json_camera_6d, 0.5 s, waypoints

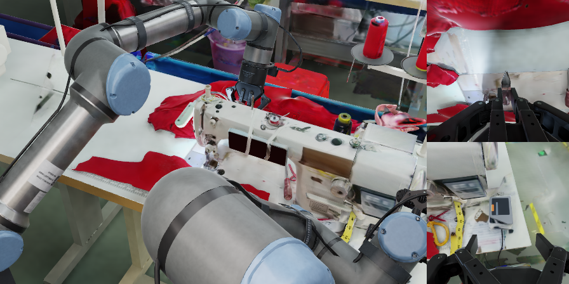R 388 216 1076, 32 24 92, 85 35 -39, 87. L 81 -59 1492, -20 93 31, 89 31 -35, 15. Camera 1032, 0 -75 -66
{"right": {"position": [0.388, 0.216, 1.076], "rotation": [0.411, -0.907, 0.093, 0.852, 0.346, -0.393], "gripper": 0.087}, "left": {"position": [0.081, -0.059, 1.492], "rotation": [0.417, -0.201, 0.887, 0.886, 0.307, -0.347], "gripper": 0.015}}

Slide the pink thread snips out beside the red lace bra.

{"right": {"position": [0.388, 0.217, 1.077], "rotation": [0.406, -0.909, 0.097, 0.857, 0.342, -0.386], "gripper": 0.088}, "left": {"position": [-0.039, -0.114, 1.524], "rotation": [0.782, 0.019, 0.624, 0.500, 0.578, -0.645], "gripper": 0.000}}
